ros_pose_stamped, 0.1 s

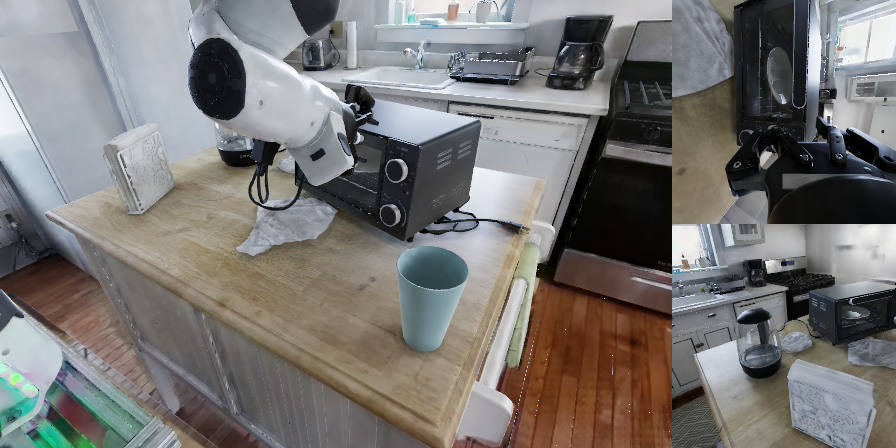R 537 -293 207, 89 -2 -45, 45 -12 89, 62. Camera -9 -562 415, 72 45 -53, 51 -86 -4
pose: {position: {x: 0.5372, y: -0.2925, z: 0.2065}, orientation: {x: 0.639, y: 0.562, z: 0.387, w: 0.353}}
gripper: {position: 0.0625}

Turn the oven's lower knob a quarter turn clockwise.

pose: {position: {x: 0.5139, y: -0.2946, z: 0.1847}, orientation: {x: 0.674, y: 0.472, z: 0.441, w: 0.359}}
gripper: {position: 0.0618}
